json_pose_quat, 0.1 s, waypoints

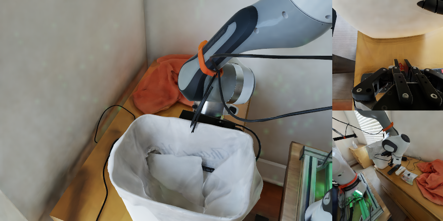R 394 -2 59, -3 51 -86, 100 6 0, 18. Camera 289 441 744, 29 -64 -71, -91 -41 0
{"arm": {"position": [0.394, -0.002, 0.059], "rotation": [0.195, -0.662, -0.701, -0.181], "gripper": 0.018}}

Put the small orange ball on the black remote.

{"arm": {"position": [0.400, -0.008, 0.058], "rotation": [0.195, -0.660, -0.702, -0.184], "gripper": 0.000}}
